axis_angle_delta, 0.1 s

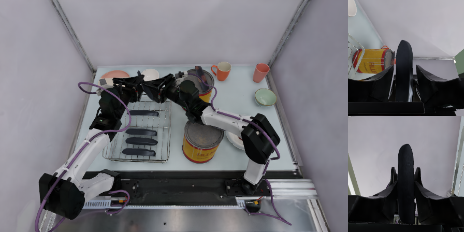R 341 138 337, 57 82 5, -6 10 -99, 37. L 364 166 339, 97 -23 -9, 7 -10 99, 52. Camera -176 11 953, 52 2 -86, 0 -100 -2

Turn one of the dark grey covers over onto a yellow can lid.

right position: 0.0 0.0 0.0; rotation: -0.73 0.69 0.00 0.1; gripper: 2.4
left position: 0.1 -0.1 0.0; gripper: 5.4
